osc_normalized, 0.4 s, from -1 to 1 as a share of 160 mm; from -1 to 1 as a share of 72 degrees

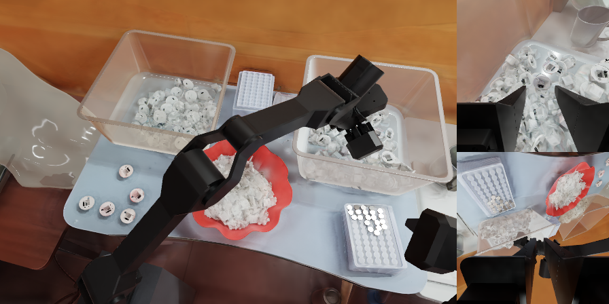R 196 -143 241, 52 46 -72, -15 88 45, 10. L 490 -113 76, 45 -55 -70, -83 -54 -12, 39. Camera 27 82 636, 48 13 -87, 26 -97 -1

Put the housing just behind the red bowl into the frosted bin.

[0.000, 0.000, 0.000, 0.000, 0.000, 0.000, 0.75, -0.109, 0.220, 0.473, 0.004, 0.008, 0.006, -0.04]
